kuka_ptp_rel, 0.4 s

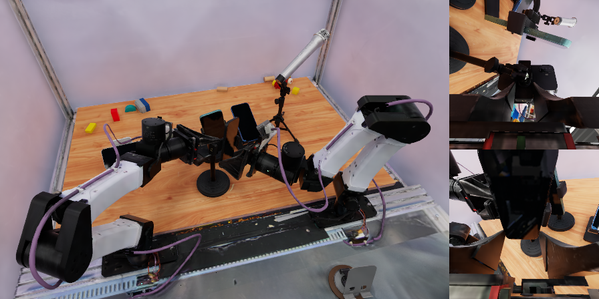R joints 74 79 12 69 29 19, 171 11 154, 71 70 5, 67 -66 -33, 71. L joints -31 50 25 5 30 -87, 189 57 200, 45 -84 -30, 24 -20 95, 35. Camera -403 163 779, 69 -16 -70, -23 -97 0

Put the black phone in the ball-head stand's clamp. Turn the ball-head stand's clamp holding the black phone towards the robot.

R: PTP_REL {A1 4.17, A2 1.33, A3 7.04, A4 -12.42, A5 12.92, A6 4.23}
R: GRIP(30.7)
L: PTP_REL {A1 -0.03, A2 0.07, A3 0.01, A4 0.02, A5 0.03, A6 -0.06}
L: GRIP(0.0)
